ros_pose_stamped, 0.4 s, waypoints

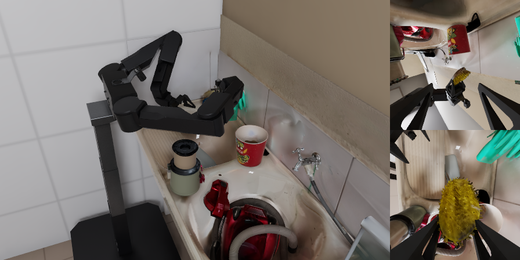R 448 -182 545, 0 31 -95, 100 3 1, 52. L 333 -24 470, 62 -75 -22, 78 60 17, 84. Camera -212 -1445 1393, 31 76 -56, 93 -38 0
right_pose: {position: {x: 0.4475, y: -0.1824, z: 0.5450}, orientation: {x: -0.686, y: -0.710, z: -0.115, w: 0.110}}
right_gripper: {position: 0.0524}
left_pose: {position: {x: 0.3328, y: -0.0243, z: 0.4698}, orientation: {x: 0.391, y: 0.675, z: -0.217, w: 0.587}}
left_gripper: {position: 0.0840}

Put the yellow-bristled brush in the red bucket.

right_pose: {position: {x: 0.5088, y: -0.2672, z: 0.5428}, orientation: {x: -0.849, y: -0.528, z: 0.000, w: 0.013}}
right_gripper: {position: 0.0118}
left_pose: {position: {x: 0.3328, y: -0.0259, z: 0.4720}, orientation: {x: 0.395, y: 0.673, z: -0.215, w: 0.588}}
left_gripper: {position: 0.0854}
